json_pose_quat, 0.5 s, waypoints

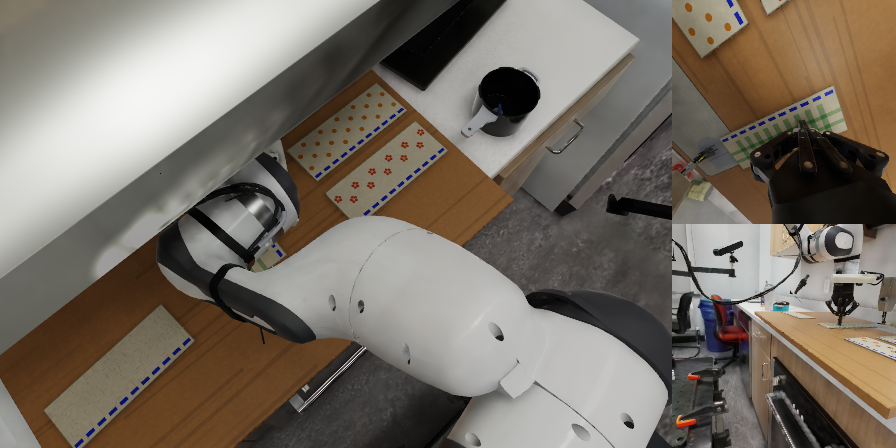R 672 40 61, 1 -2 -100, -87 50 -2, 0. Camera 325 141 907, 28 -26 -93, -68 -73 0
{"arm": {"position": [0.672, 0.040, 0.061], "rotation": [0.000, -0.502, 0.865, -0.010], "gripper": 0.000}}

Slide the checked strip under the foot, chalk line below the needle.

{"arm": {"position": [0.674, 0.041, 0.057], "rotation": [-0.001, -0.497, 0.868, -0.007]}}
